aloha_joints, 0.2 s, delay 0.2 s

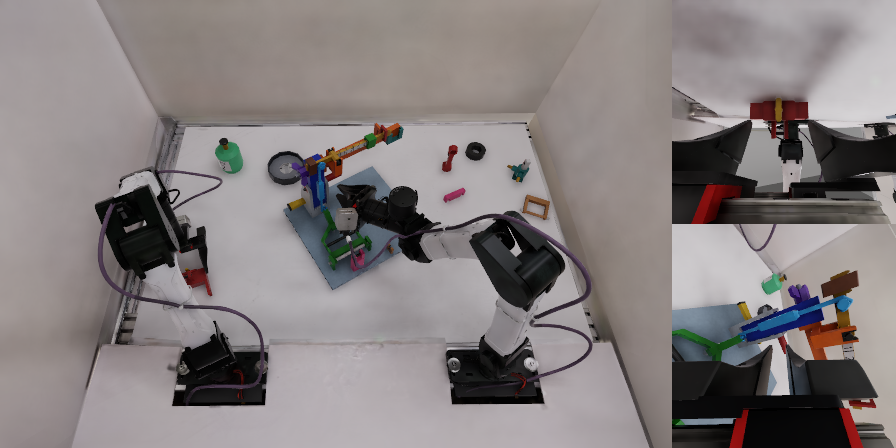R joints 37 104 47 49 -25 -64, 379 35 154, 46 88 -11, 48 -14 87, 20. L joints 26 123 85 -79 -2 5, 222 421 37, -43 -16 -89, 35 -94 0, 93. Camera -169 41 950, 50 1 -87, -1 -100 -1
[0.446, 2.141, 1.485, -1.386, -0.035, 0.080, 0.99, 0.642, 1.817, 0.827, 0.863, -0.441, -1.125, 0.21]

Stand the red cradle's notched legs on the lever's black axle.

[0.445, 2.123, 1.430, -1.299, -0.036, 0.078, 1.00, 0.642, 1.817, 0.827, 0.863, -0.441, -1.125, 0.21]
